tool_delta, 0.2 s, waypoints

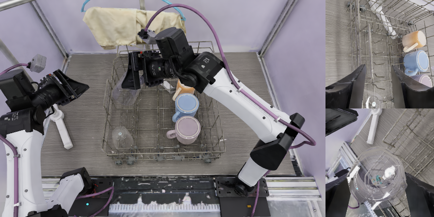R -100 493 380, -81 47 34, 57 55 61, 72. L -291 548 398, 33 38 86, 81 -58 -5, 37. Camera 856, -1 87 50, 100 1 0

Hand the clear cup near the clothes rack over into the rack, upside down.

R466525556498478452460 L475486444533491538501
